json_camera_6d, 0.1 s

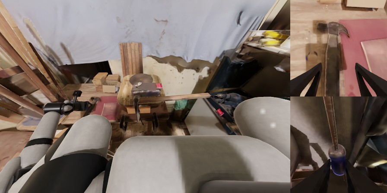R 747 164 553, 37 61 70, -18 -69 70, 27. L -463 70 649, 6 3 100, 100 0 -6, 64. Base. Camera 585, 0 -71 -70
{"right": {"position": [0.747, 0.164, 0.553], "rotation": [-0.910, 0.388, 0.145, -0.181, -0.689, 0.702], "gripper": 0.027}, "left": {"position": [-0.463, 0.070, 0.649], "rotation": [0.000, -1.000, 0.029, 0.998, -0.002, -0.056], "gripper": 0.064}, "base": [0.000, 0.000, 0.000]}

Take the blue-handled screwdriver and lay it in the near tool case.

{"right": {"position": [0.748, 0.165, 0.555], "rotation": [-0.909, 0.390, 0.148, -0.182, -0.690, 0.700], "gripper": 0.000}, "left": {"position": [-0.468, 0.072, 0.650], "rotation": [0.001, -0.999, 0.036, 0.999, 0.000, -0.046], "gripper": 0.065}, "base": [0.000, 0.000, 0.000]}
